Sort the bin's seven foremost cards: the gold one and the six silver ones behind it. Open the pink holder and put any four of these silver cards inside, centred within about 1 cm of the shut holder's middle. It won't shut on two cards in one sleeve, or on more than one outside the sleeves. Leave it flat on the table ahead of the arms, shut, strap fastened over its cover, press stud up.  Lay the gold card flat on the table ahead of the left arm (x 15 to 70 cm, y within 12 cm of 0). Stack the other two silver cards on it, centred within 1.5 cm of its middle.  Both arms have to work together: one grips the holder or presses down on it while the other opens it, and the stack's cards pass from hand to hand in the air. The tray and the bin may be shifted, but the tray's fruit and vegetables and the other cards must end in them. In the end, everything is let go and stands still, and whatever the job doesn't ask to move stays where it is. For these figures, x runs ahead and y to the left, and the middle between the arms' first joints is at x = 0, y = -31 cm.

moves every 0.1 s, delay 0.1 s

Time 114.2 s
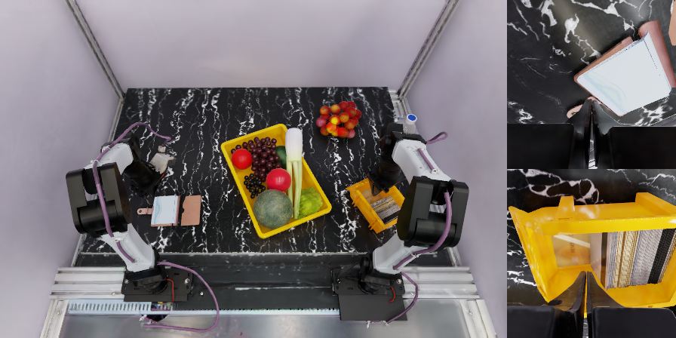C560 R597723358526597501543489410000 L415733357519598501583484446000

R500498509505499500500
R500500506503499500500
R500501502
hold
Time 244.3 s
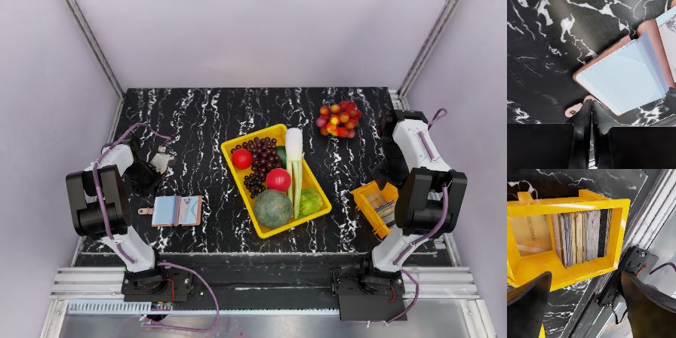C560 R603707350543587474543455422074 L416733357520598502583484447000

R497525506501502502490
R496531509502503502493
R495533512504504502489
R494534514505504502493
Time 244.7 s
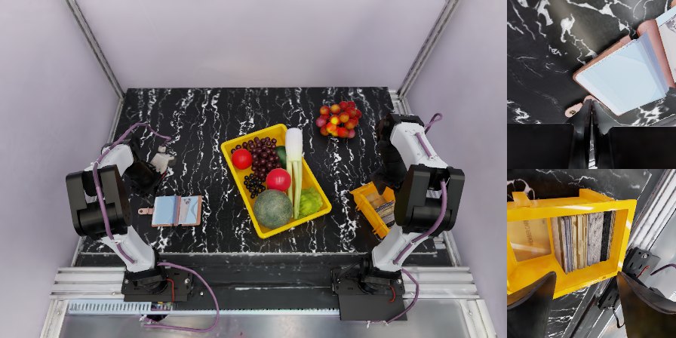C560 R603712349543586472543453423063 L416733357520598502583484447000

R495530513505504503491
R496526511505503503495
R497520508505502503493
R498516504504502502500
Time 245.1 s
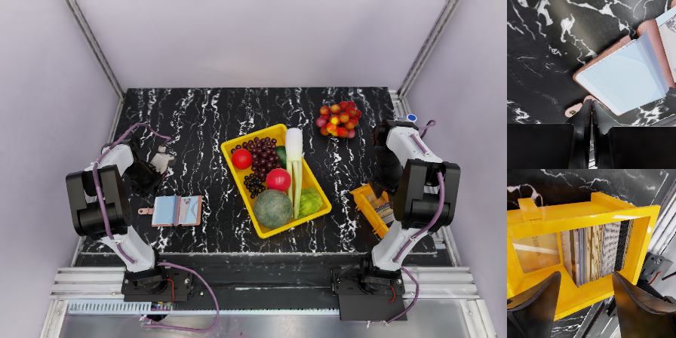C560 R602719350542586472542454421054 L416733357520598502583484447000

R499513502504502502495
R500511501504502502500
R501510501504502502495
R501509501504501502500
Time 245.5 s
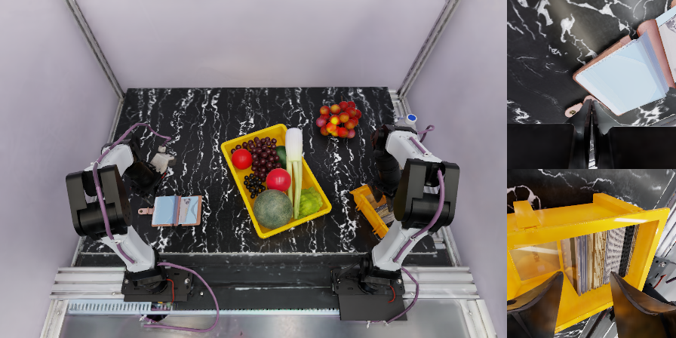C560 R603723348541586471541454421049 L416733357520598502583484447000

R500506503505501502500
R499503505505500502500
R499501506505500502500
R498499507505500502500
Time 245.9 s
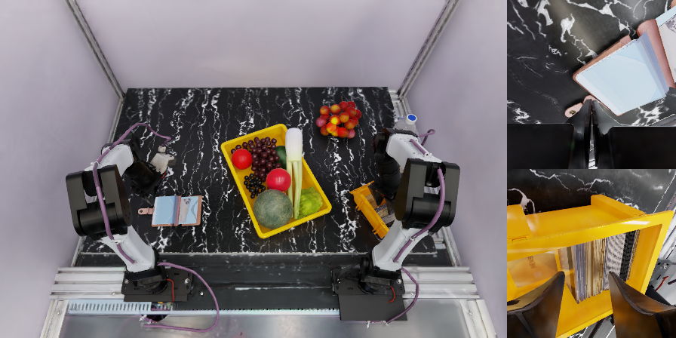C560 R603725347541586470540454421046 L416733357520598502583484447000

R498499506504500502500
R498499506504500502500
R498499505504500502500
R499499504503500501500
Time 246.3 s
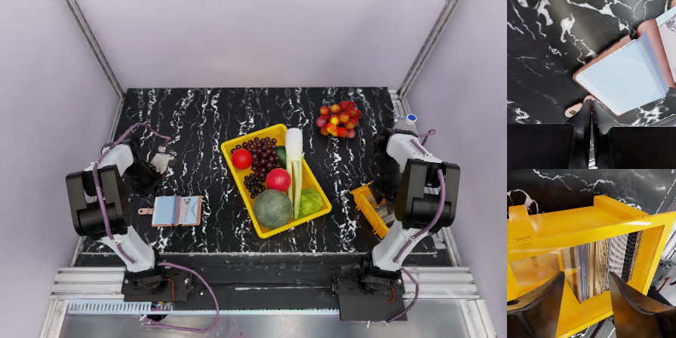C560 R603725348540587472540456420046 L416733357520598502583484447000

R499499502
hold
hold
hold
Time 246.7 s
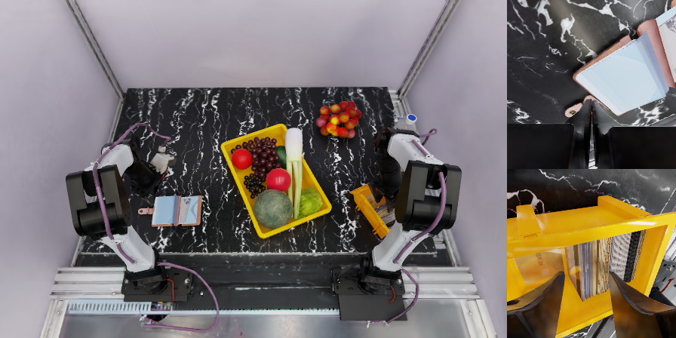C560 R603724349539588474540458419046 L416733357520598502583484447000

R501501498
R502501496
R502501495
R503500494
R503499495
R504499495
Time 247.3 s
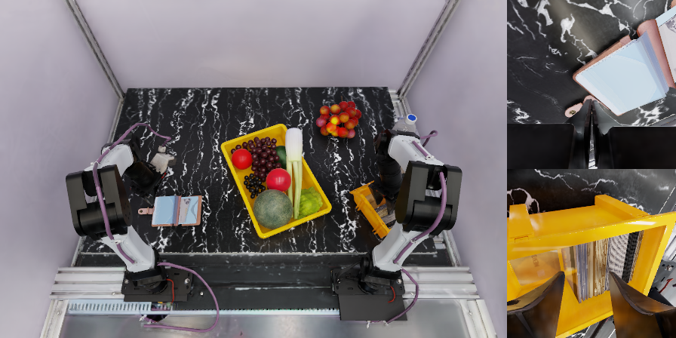C560 R603725347539588473540458419046 L416733357520598502583484447000

R504499494
R504499494
R504499494
R504499495
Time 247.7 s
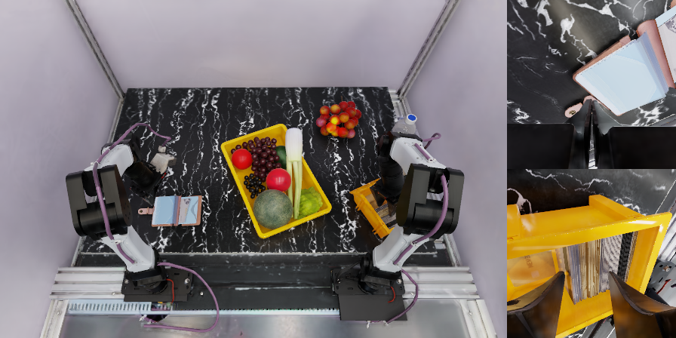C560 R604725345539588473540458419046 L416733357520598502583484447000

R504500495
R504500494
R504500494
R503499495
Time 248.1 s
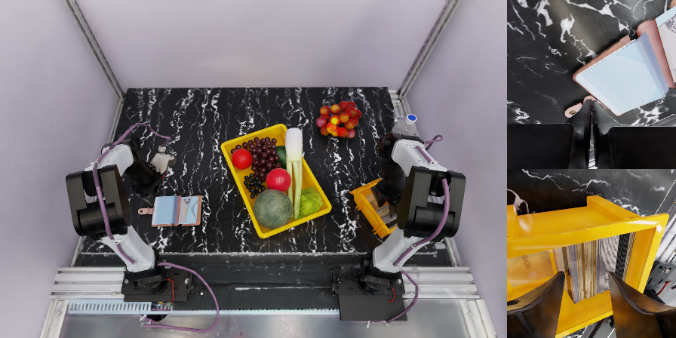C560 R604725345539589475541459418046 L416733357520598502583484447000

R503499495
R503499495
R503499495
R503499495
R503499495
R503499495
R502499495
R502499495
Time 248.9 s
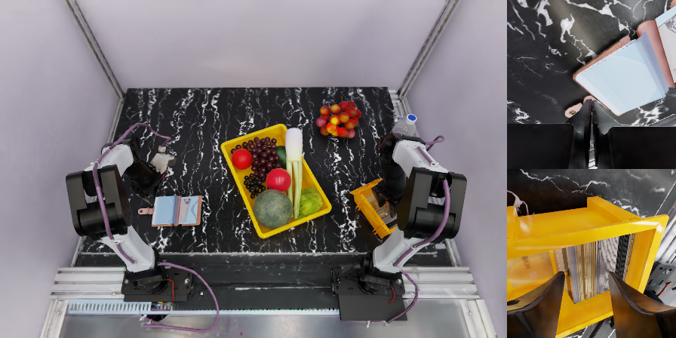C560 R605725345538589475541460418046 L416733357520598502583484447000

R501499496
R502499496
R501499496
R501500496
R501500496
R501500498
hold
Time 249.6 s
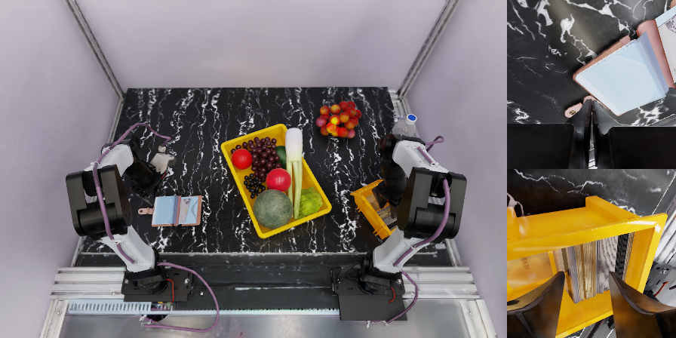C560 R605725344539588474540458419046 L416733357520598502583484447000

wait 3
R500501500
R500501499
R500501499500499500492
R500501499500499500492
R500500500501500500494
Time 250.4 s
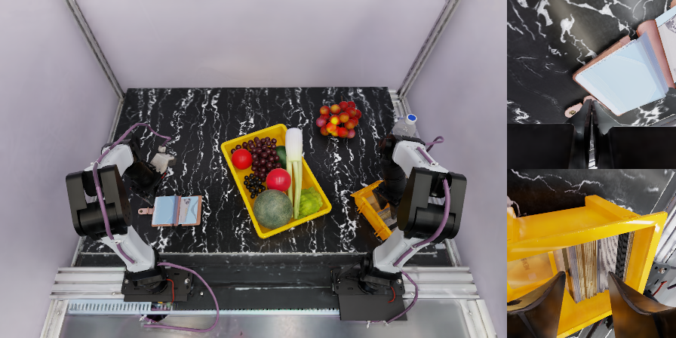C560 R605725343539588473541457419039 L416733357520598502583484447000

hold
hold
hold
R500500502501500500492
R499499503501500500492
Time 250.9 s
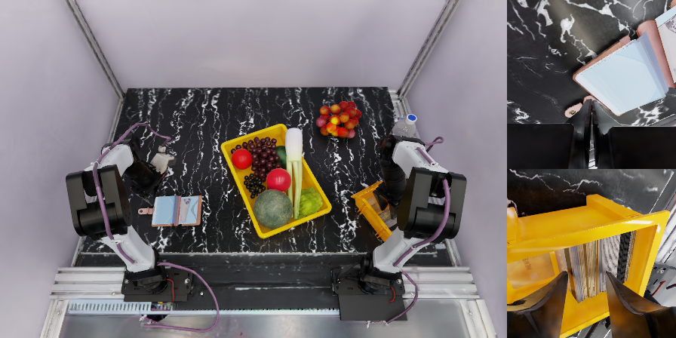C560 R605725343540588473541457419038 L416733357520598502583484447000

R499499504501500500487
R499498504501500500492
R498498505501500500488
R498497506501500500492
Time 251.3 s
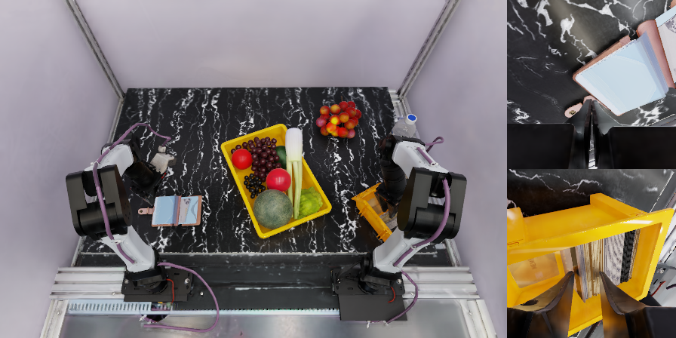C560 R605725343540588473541457419025 L416733357520598502583484447000

R498497506501500500489
R498497507501500500491
R498496507503500501489
R498495507505500502489
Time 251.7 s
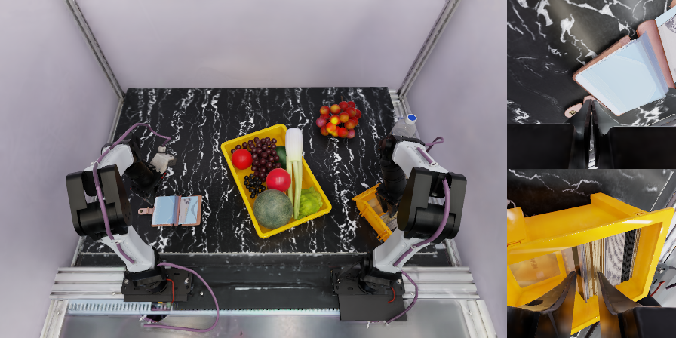C560 R605725343540588473541457420020 L416733357520598502583484447000

R498495506510500505490
R498494506516500507490
R498496505520500510490
R497497506523499512490
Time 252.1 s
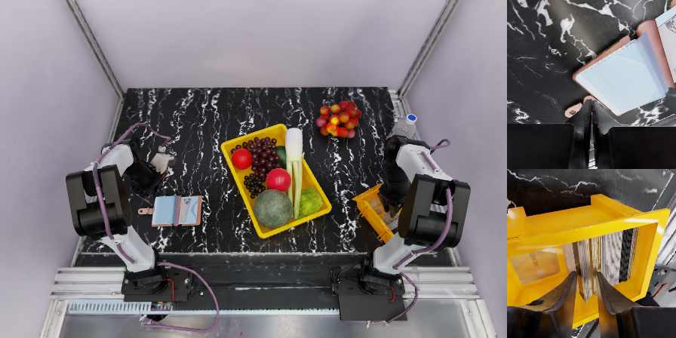C560 R606723342538590479541463416019 L416733357520598502583484447000

R495500510523498513490
R494501513523497513490
R493501517522496513490
R493501519521496512490
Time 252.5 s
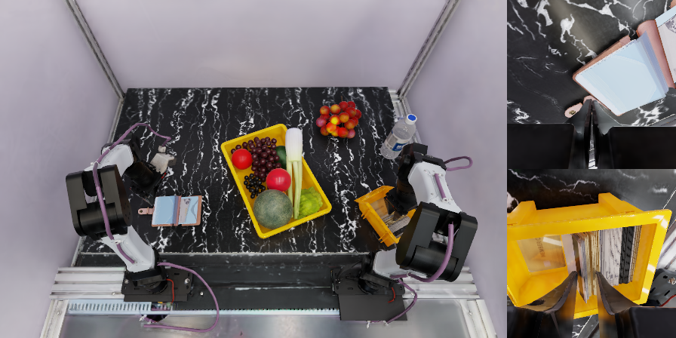C560 R607722339530595496541483410019 L416733357520598502583484447000

R493500520518496510490
R492500520516496509490
R492499520512496507490
R492498521510496506490
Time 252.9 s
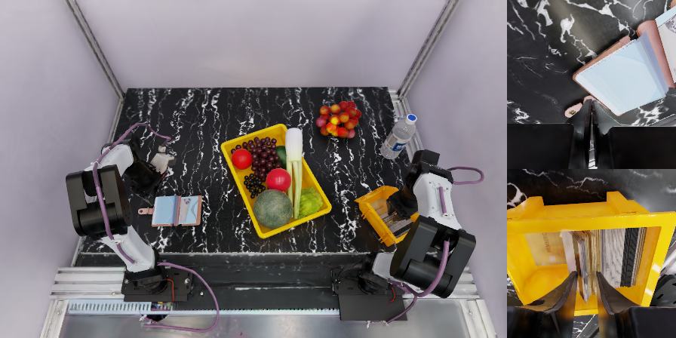C560 R607722339524597506542495409018 L416733357520598502583484447000

R492498521509496505490
R492498521509497505490
R492497522509497505490
R492497523509497505490
R491497523508497504490
R491496524507498504490
R491496525506498503490
R490496527505498503490
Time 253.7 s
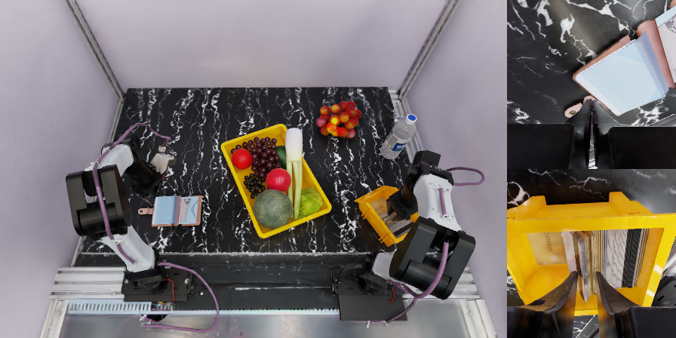C560 R606722339523597507543496410018 L416733357520598502583484447000

R491496526505498503490
R494494525506499503490
R495494522507500503490
R496493522507500503490
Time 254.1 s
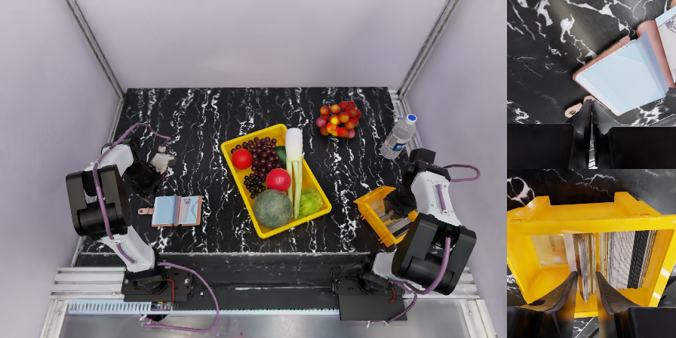C560 R605723340523597506545495411018 L416733357520598502583484447000

R496493522507500503490
R495493522507500503490
R496494520507500503490
R496497516505500502490
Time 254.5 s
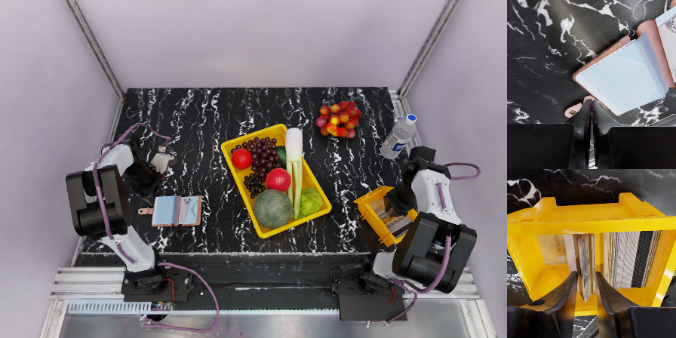C560 R605722342522597507545497411018 L416733357520598502583484447000

R499499511504500501490
R500500508503500500490
R501499505
R502499503
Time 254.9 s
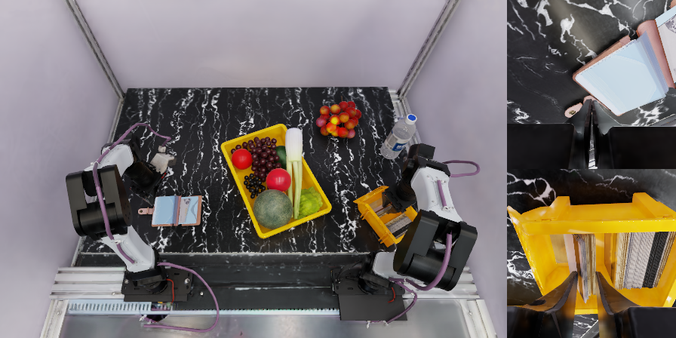C560 R604722345520597510544500410018 L416733357520598502583484447000

R502499501
hold
hold
hold
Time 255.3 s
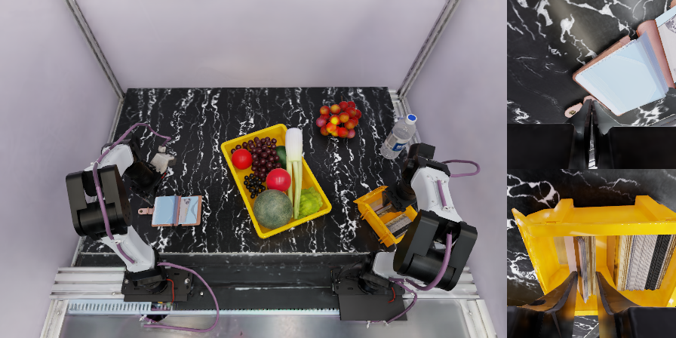C560 R604722346520597511544501410018 L416733357520598502583484447000

hold
R501500498498499499490
R501500497496499498490
R502500496495499497490
R502501494493498496490
R502503491491498496490
R503503490490498496490
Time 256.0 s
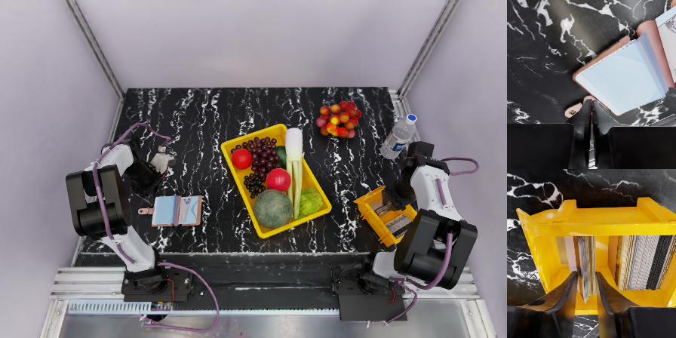C560 R604721347521597511546500411018 L416733357520598502583484447000

R503502489489499495490
R503502488489499495490
R503502488489499495490
R504503487489499495490
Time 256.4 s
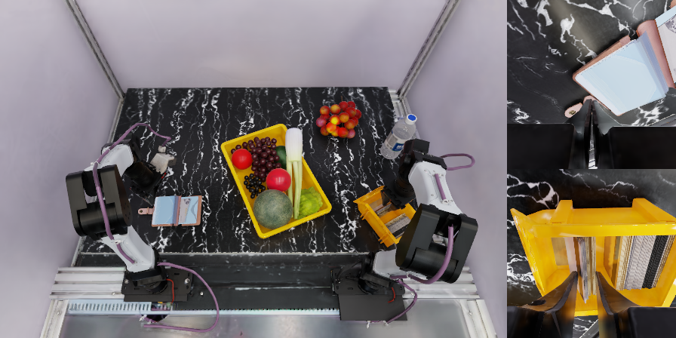C560 R604721346524597506548493413018 L416733357520598502583484447000

R504503487489500495490
R504502487490500496490
R504502487491500496490
R504502487491501496490
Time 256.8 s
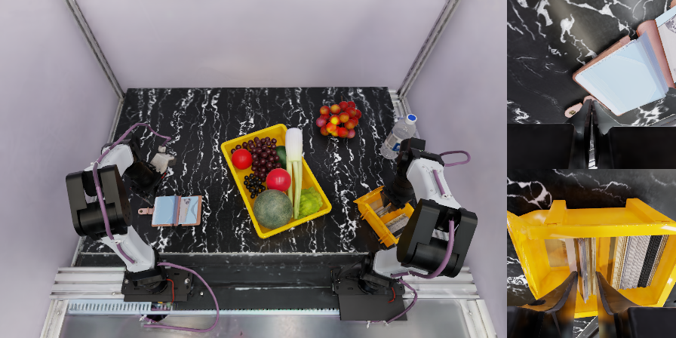C560 R604722345527596501549488413018 L416733357520598502583484447000

R504502487491501496490
R503503487491501496490
R504502488491500496490
R504502487491500496490
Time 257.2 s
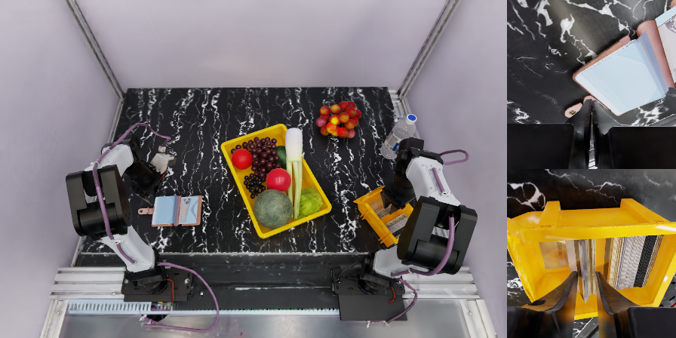C560 R605722345528596498548484414018 L416733357520598502583484447000

R504502487491501496490
R504502487491501495490
R504502488491501495490
R504501488491501495490
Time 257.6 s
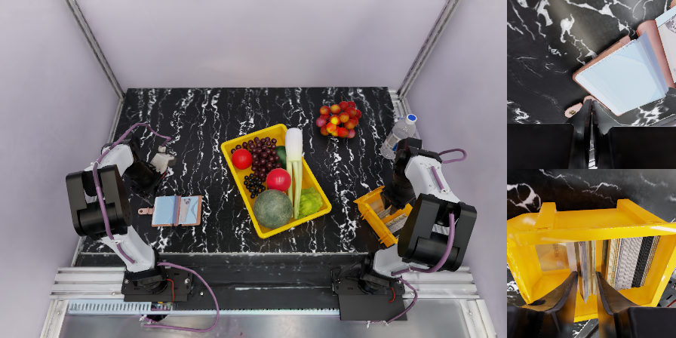C560 R605723344530595495548481414018 L416733357520598502583484447000

R504501488492501496490
R504500488493501496490
R504500489494500497490
R504500489494500497490
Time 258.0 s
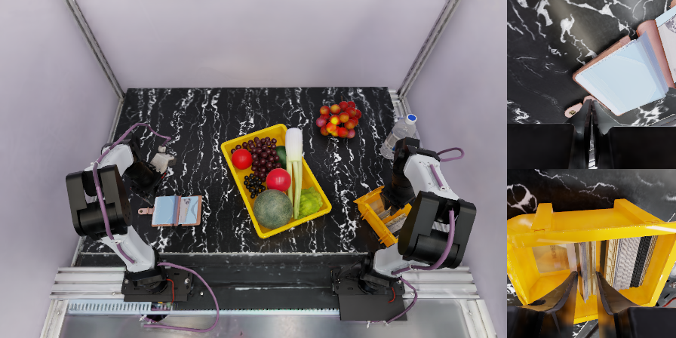C560 R606723344531595493548478415018 L416733357520598502583484447000

R503500490494500497490
R503500490494500497490
R503500491495500497490
R502500493496500498490
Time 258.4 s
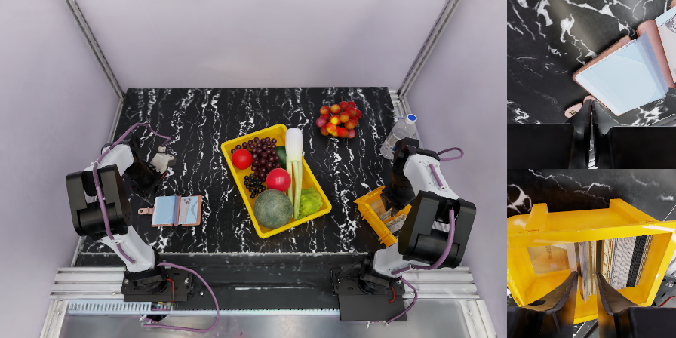C560 R606723342533594491547475415018 L416733357520598502583484447000

R501500496
R500501498
R499501499
hold
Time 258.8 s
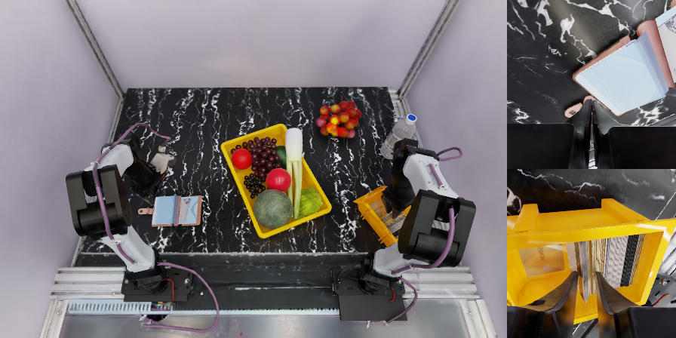C560 R607723341534593488547472416018 L416733357520598502583484447000

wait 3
R499502500
R499502500
R499503500
R499504500
R499505500
R499504500
R499504500
R499504499499500500504
R500504499
R500503498497500499514
R501502497497501499500
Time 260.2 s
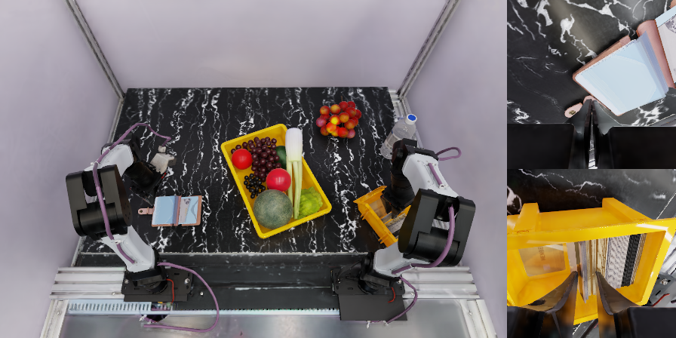C560 R606723341534593487547471416018 L416733357520598502583484447000

R501501497496501498500
R502500498496501498494
R502498497496500497500
R502496497496500497500
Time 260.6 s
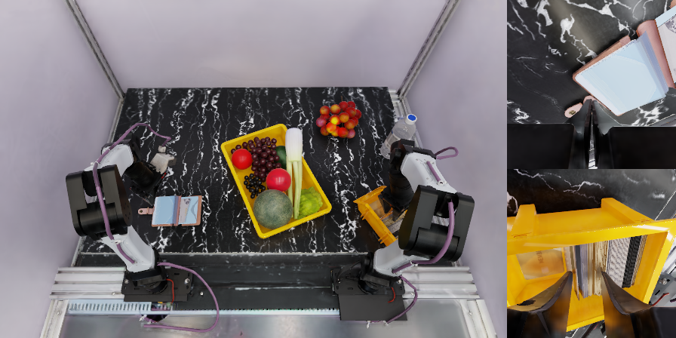C560 R606724341535592484546468417027 L416733357520598502583484447000

R502495498496500497505
R502495498495500497506
R502495500496500498505
R502495500
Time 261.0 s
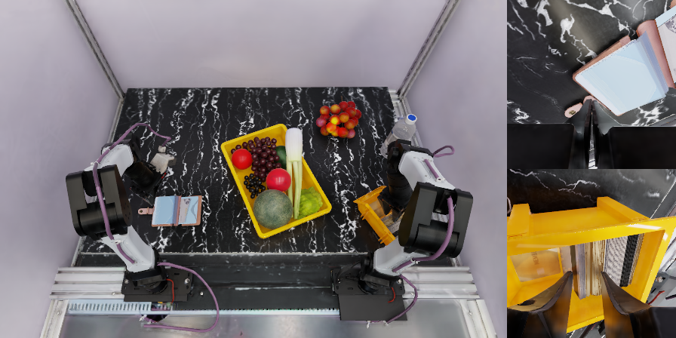C560 R606725340537591481546464419029 L416733357520598502583484447000

R502494500
R502495500
R502495500
R502496500
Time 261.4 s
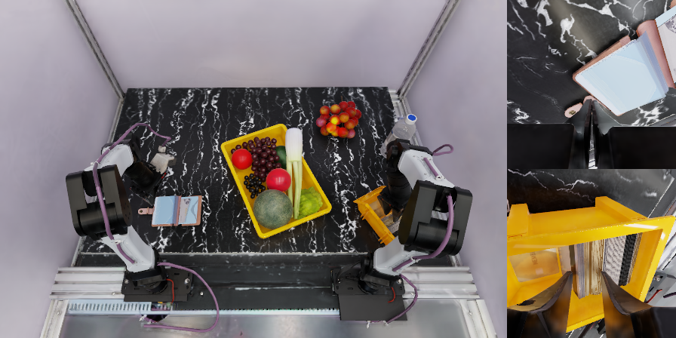C560 R607724340538590480546463419029 L416733357520598502583484447000

R501498500
hold
hold
hold
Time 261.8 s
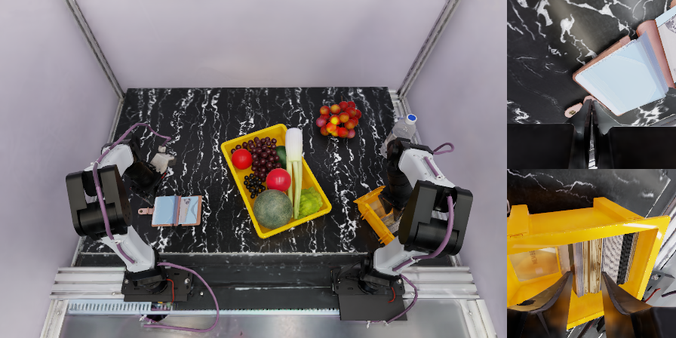C560 R607723340538590480546462419029 L416733357520598502583484447000

hold
R497498505502501501500
R494497510504501502500
R490498517508501504487
R486501521512500507487
R483505525516500510482
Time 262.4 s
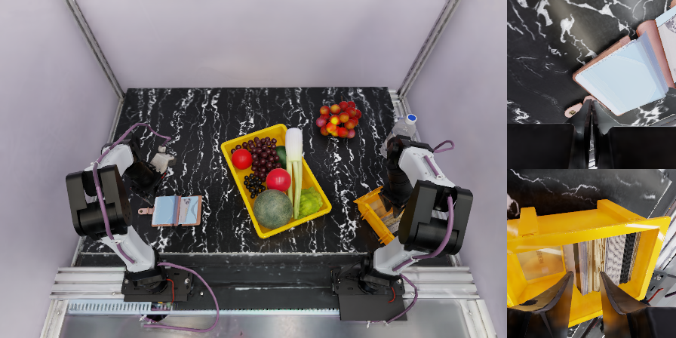C560 R607722342539590482545464418022 L416733357520598502583484447000

R481508530521500513491
R481511530522500513492
R482515526521499512500
R483519522519499512493
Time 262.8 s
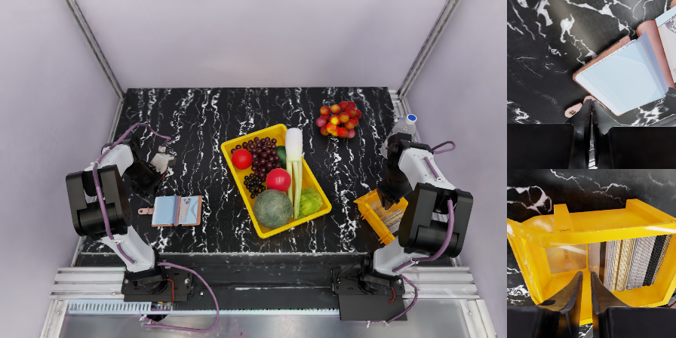C560 R603724348532595494547479414006 L416733357520598502583484447000

R485521522518499511500
R488515521515499509500
R490508520513499507500
R491503519510499505500
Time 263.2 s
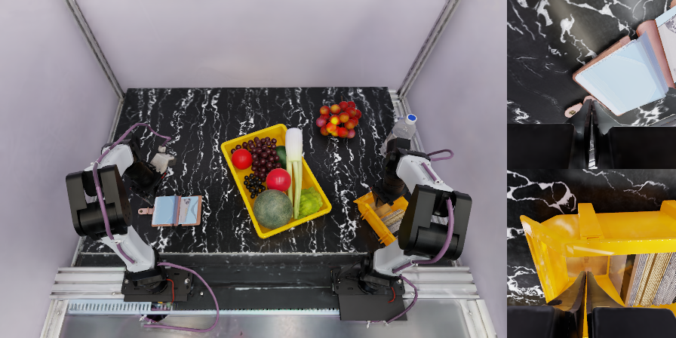C560 R600729352525597503548491413000 L416733357520598502583484447000

R490502515507499504500
R488502516506499504500
R486502520505499504500
R485502524505498504500
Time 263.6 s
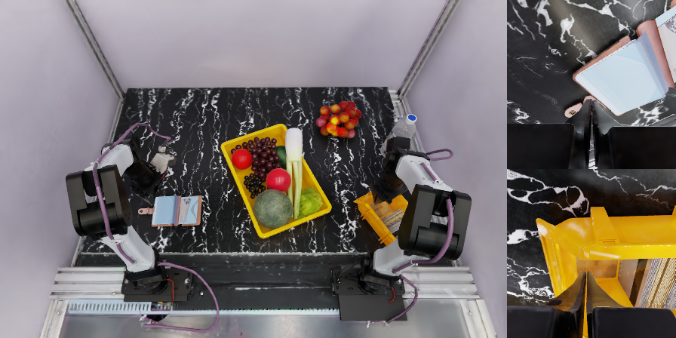C560 R599730354524597506547494412000 L416733357520598502583484447000

R485500528505499504500
R486499527505499504500
R486499526505500504500
R485499525505500504500
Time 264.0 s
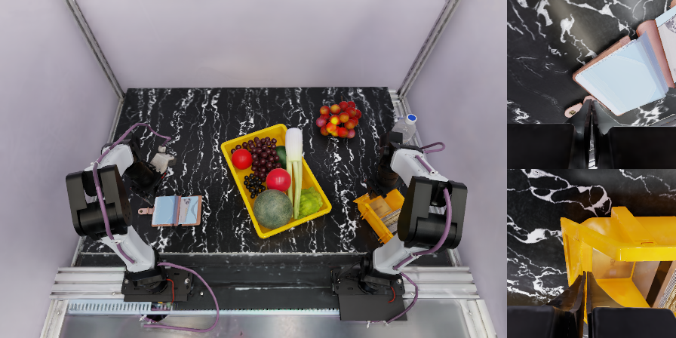C560 R597730359524597506548494413000 L416733357520598502583484447000

R484499527506500503500
R483498529506500503500
R484498530506500503500
R486499528506501504500
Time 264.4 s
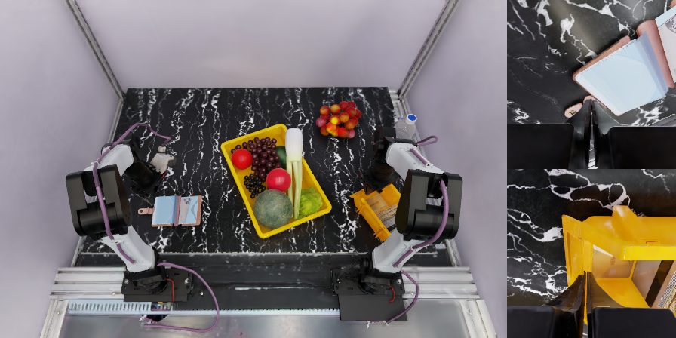C560 R594730363524597506549493413000 L416733357520598502583484447000

R487499525506501504500
R488499521506501504500
R488499520506500504500
R489499518506500504500
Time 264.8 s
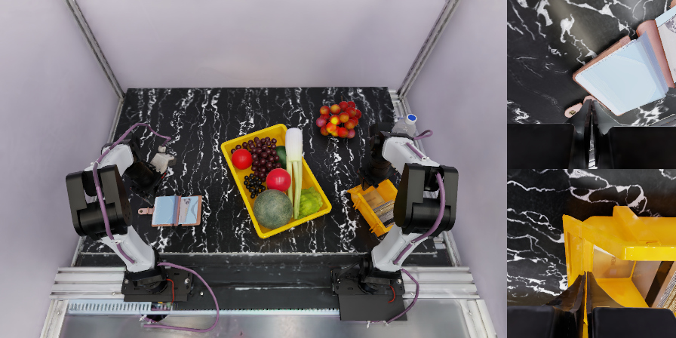C560 R592730367524597505548493412000 L416733357520598502583484447000

R490499516506500504500
R493497511503499502514
R495495506500499500508
R498492500495499497515
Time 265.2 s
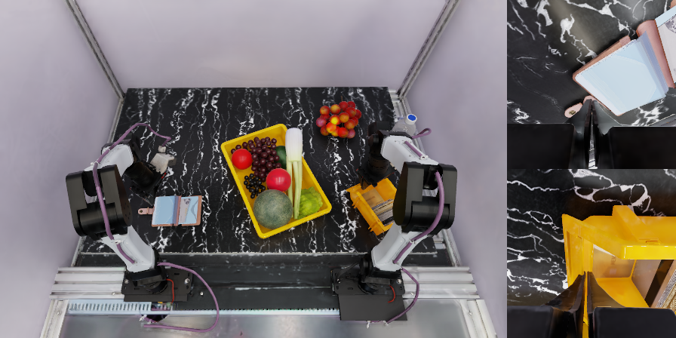C560 R592730368524597504547492412005 L416733357520598502583484447000

R501490494492499495507
R504490487488500494517
R506490483486500493511
R507492480484500492516
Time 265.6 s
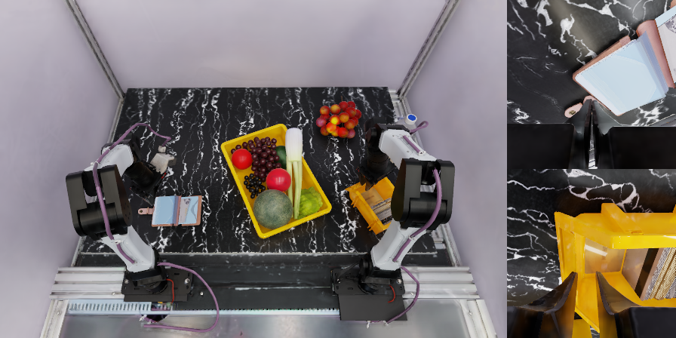C560 R593727367529596497547483413022 L416733357520598502583484447000

R507494479483500491510
R506496479483500492514
R506496480484500492508
R506496482485500493510
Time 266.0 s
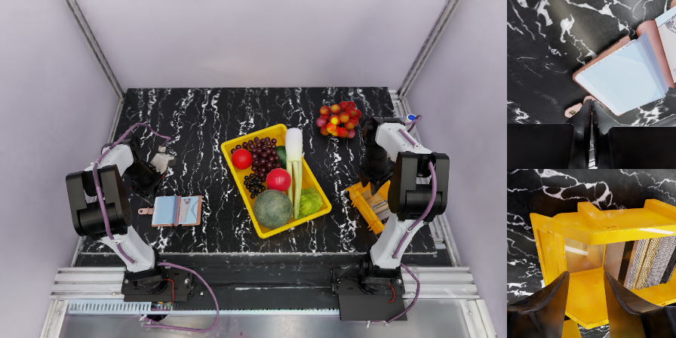C560 R595726363536592483545467417038 L416733357520598502583484447000

R505495483487500493506
R504495485489500494508
R504496486490500495505
R503496490493499497500
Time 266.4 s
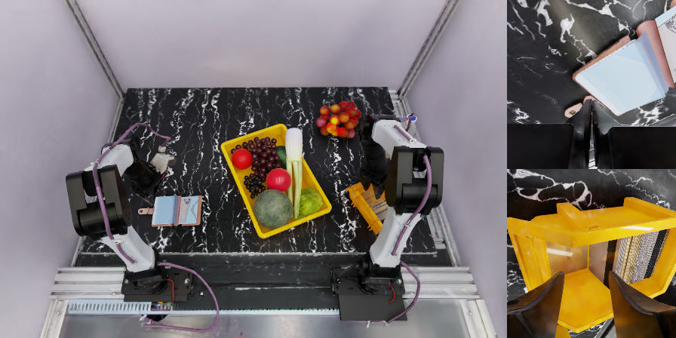C560 R596725360542587473543455421048 L416733357520598502583484447000

R501497493495499498500
R500498494497499499500
R499498495
R499499496
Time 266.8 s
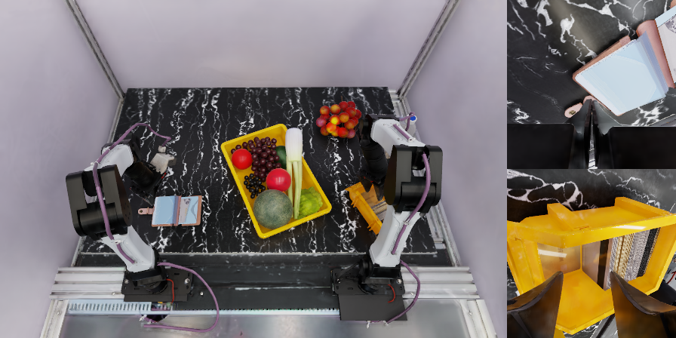C560 R597724359544585470542452423049 L416733357520598502583484447000

R499499496
R499500497
R500500498
hold
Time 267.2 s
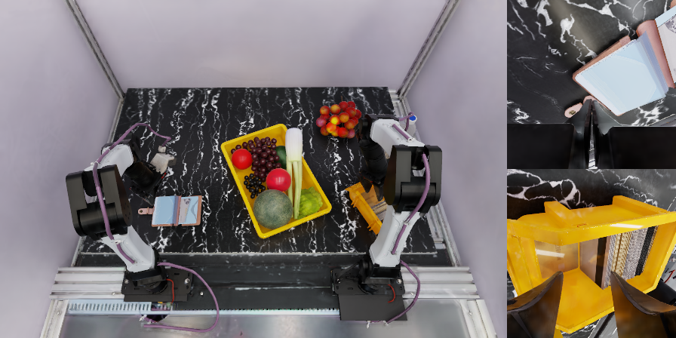C560 R597724358544584470542451424049 L416733357520598502583484447000

hold
R504500493499502500500
R507500486
R511500480499504500500
R513499475500505500500
R514496480503504500500
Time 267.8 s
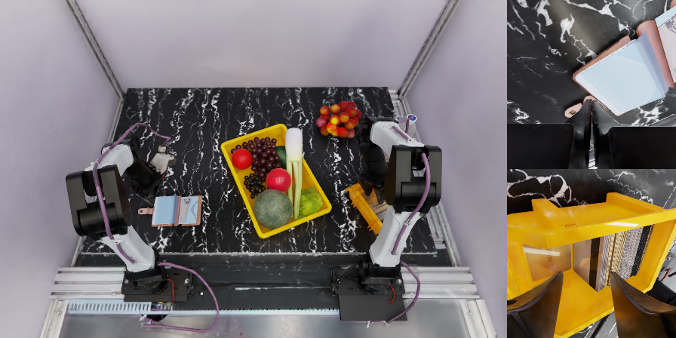C560 R597725354544583466541447426049 L416733357520598502583484447000

R512495485504502500500
R508497493505501500500
R505499498504500500500
R504500500503499500500
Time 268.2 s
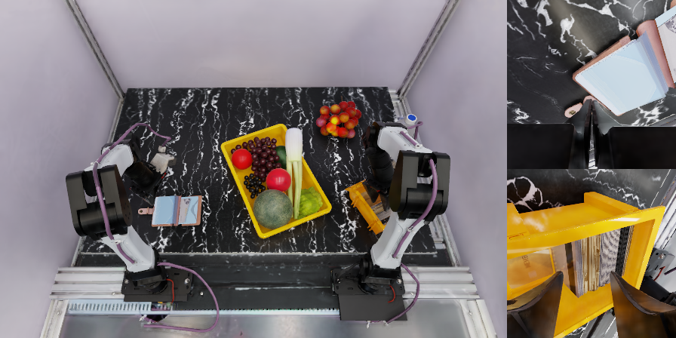C560 R600724349543583464538448424049 L416733357520598502583484447000

R504500501503499500500
R504500500503499500500
R504500500503499501500
R503499500
